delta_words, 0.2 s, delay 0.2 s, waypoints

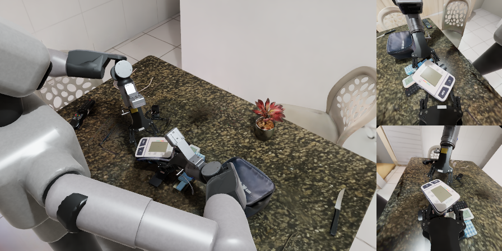R -67 839 665, -56 51 66, 73 -9 68, 70. L -154 834 741, 29 81 -51, -90 6 -43, 70. Camera 927, 0 72 70, 100 0 0

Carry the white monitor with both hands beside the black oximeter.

R left 53 up 3 away 73 tipaway 2 cw 9 tipleft 2 close 1 L left 31 up 2 away 82 tipaway 7 cw 9 tipleft 3
